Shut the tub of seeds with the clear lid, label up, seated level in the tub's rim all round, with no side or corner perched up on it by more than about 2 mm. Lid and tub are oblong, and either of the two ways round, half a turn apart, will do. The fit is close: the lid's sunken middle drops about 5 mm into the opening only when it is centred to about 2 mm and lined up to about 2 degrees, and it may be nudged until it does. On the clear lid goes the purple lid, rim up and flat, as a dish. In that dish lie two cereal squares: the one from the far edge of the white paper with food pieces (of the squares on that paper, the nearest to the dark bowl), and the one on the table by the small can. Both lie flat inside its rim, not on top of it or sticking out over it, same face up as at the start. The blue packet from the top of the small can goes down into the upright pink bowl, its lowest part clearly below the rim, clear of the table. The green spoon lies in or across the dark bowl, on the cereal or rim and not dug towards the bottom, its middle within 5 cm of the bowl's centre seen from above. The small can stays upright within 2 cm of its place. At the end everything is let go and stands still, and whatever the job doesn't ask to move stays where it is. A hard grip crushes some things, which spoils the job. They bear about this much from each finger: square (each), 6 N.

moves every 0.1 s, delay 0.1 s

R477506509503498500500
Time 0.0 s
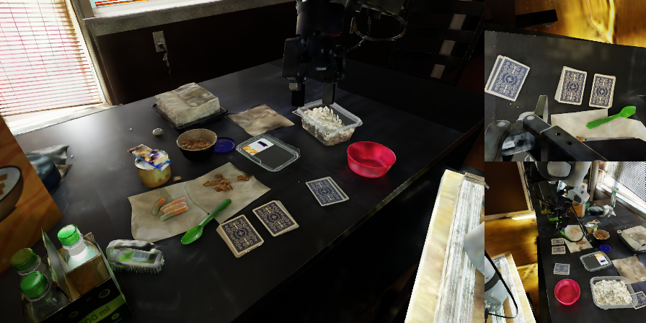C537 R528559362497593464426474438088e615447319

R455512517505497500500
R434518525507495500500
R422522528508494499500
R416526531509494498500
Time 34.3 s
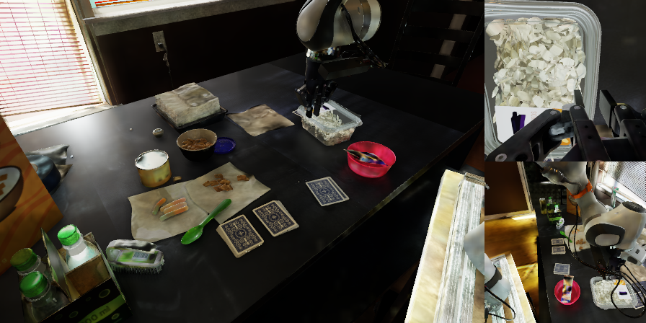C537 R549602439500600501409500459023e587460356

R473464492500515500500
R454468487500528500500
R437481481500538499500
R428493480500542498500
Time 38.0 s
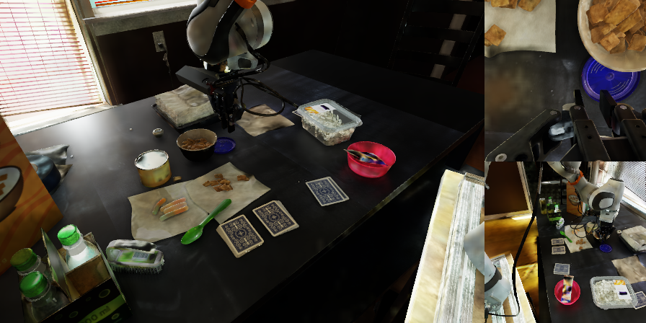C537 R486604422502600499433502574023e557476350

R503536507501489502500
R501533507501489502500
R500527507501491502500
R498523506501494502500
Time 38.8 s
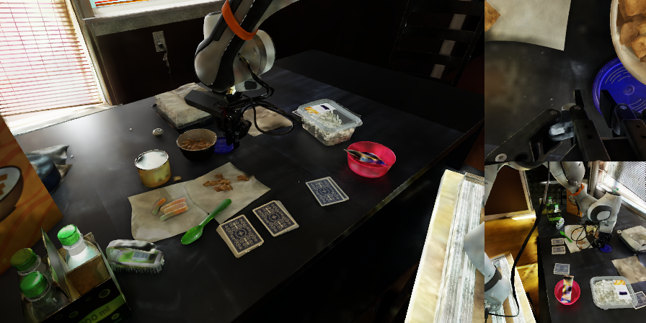C537 R488617422502600499426502567023e554482353

R495514506501498502500
R495514506501498502500
R494514506501498503500
R494512506501498503500
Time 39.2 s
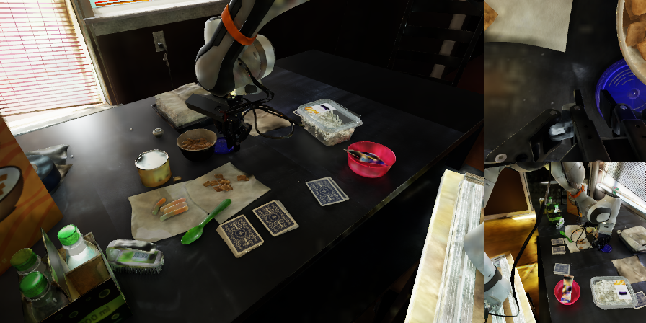C537 R489619422503600499426502567023e553483353

R494509506501498503500
R495507506501498502500
R494505506501498502500
R494505506501498502500
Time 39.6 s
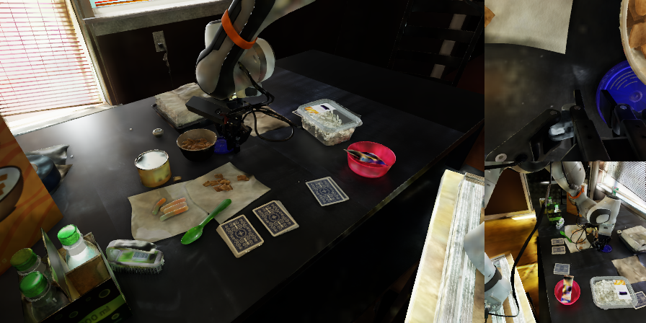C537 R489620422502600499426502567023e553484354

R495505506501498502500
R496505505
R498504504
R499502502
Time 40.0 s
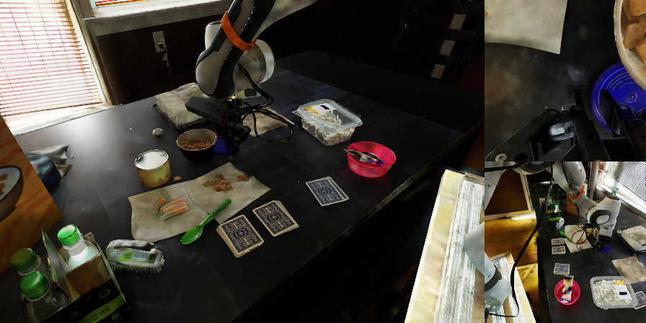C537 R487621423501600500425501566023e553485354

hold
hold
hold
hold
R500501500500500500478
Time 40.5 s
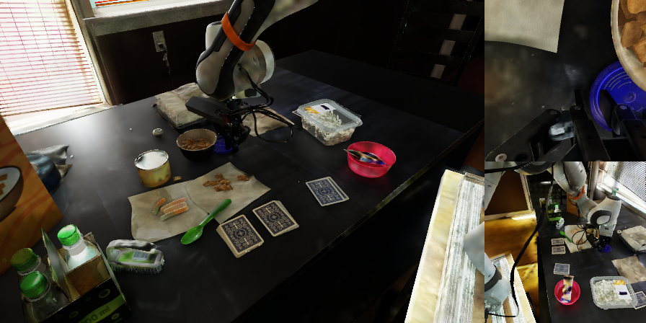C537 R487621424500600500425500566023e553485355

R500501500500500500478
R501501499499500500481
R502502498499500500491
R502501498
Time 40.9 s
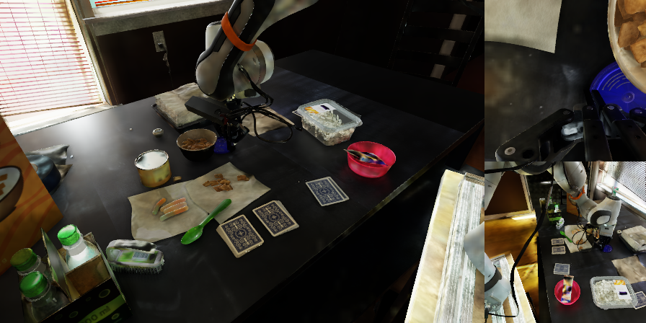C537 R487621424500600501425499566004e553485355

R502501498
R502501498
R502501498
R502501498
R502501498
R502501498
R510491505
R518480512
R525468518
R529455520
R528440515
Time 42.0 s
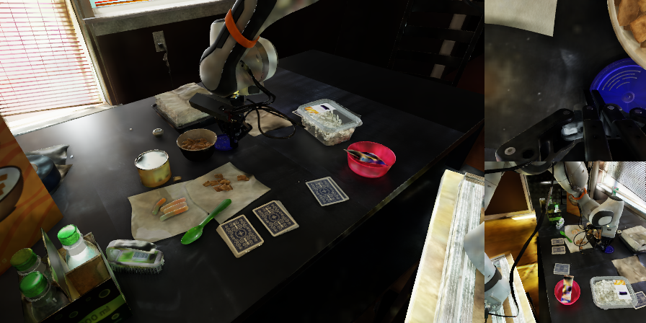C537 R491618430499600501425499566004e555483356

R526430509
R533430504
R541433501
R560450500
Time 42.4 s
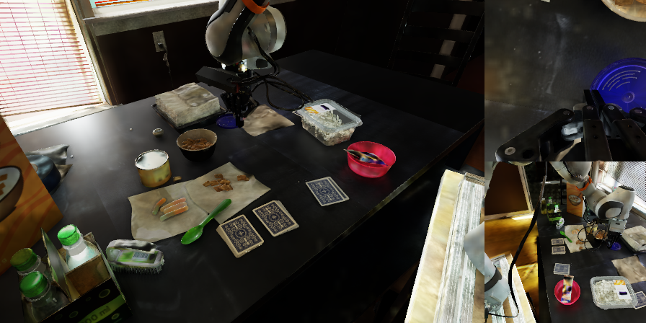C537 R496602435498600500425498566004e562475355

R576465499
R586479497500499497497
R590487495
R588489495
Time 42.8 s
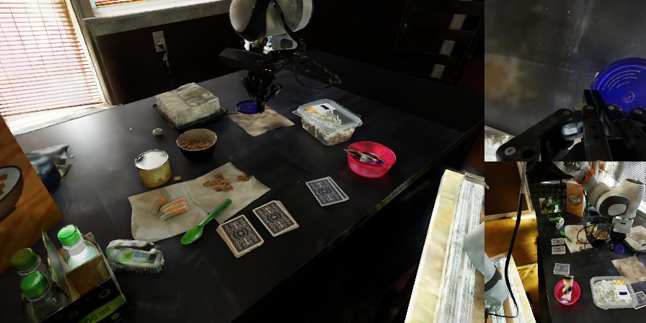C537 R516596438500600499425501567004e571467354

R586490494
R584489494
R583488494
R581488494
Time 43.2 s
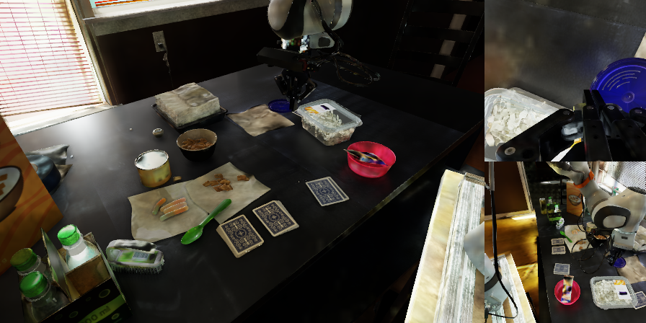C537 R540597439501600499425501567004e580461353

R580488495
R572489494
R565489494
R550490493
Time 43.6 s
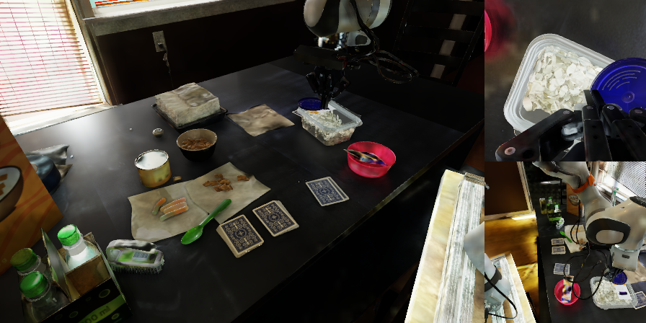C537 R562596440501600499426501567004e588458352

R539490493
R523490493
R513490493
R506491493
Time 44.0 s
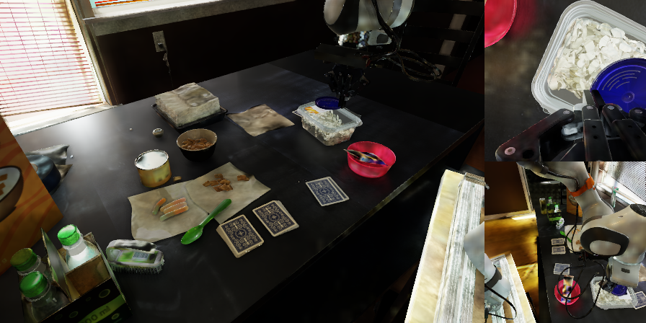C537 R571596440500600499425501567004e592456352

R504491494
R504491494
R504491495
R503491495
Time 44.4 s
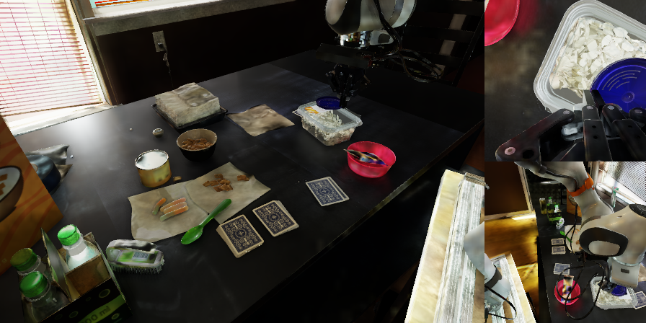C537 R571595440501600499424501566004e593455351

R502493496
R501496497
R500499498
hold
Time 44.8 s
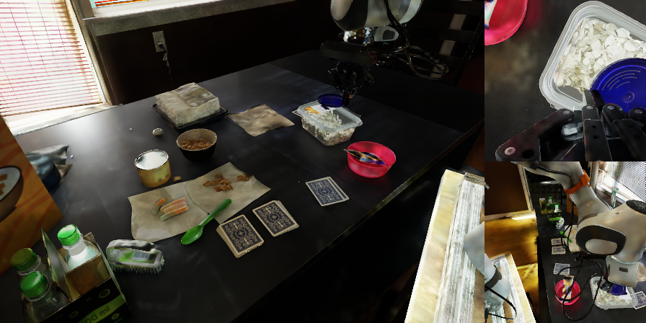C537 R572593438500600500424500565004e595454349

R498502501
R499502502
R500502503
R501502503
